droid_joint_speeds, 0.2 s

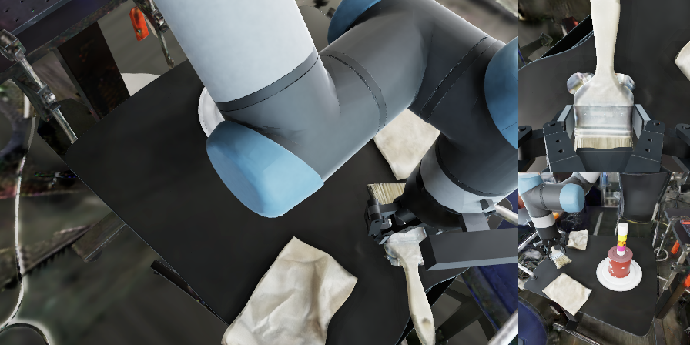R joints -186 -36 83 -137 -90 38, 720 63 43, 0 0 -100, -69 -73 0, 54. Camera 691 -188 541, -30 34 -89, 75 66 0

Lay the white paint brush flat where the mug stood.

[-0.02, -0.02, 0.00, 0.02, 0.00, -0.67, 0.84]
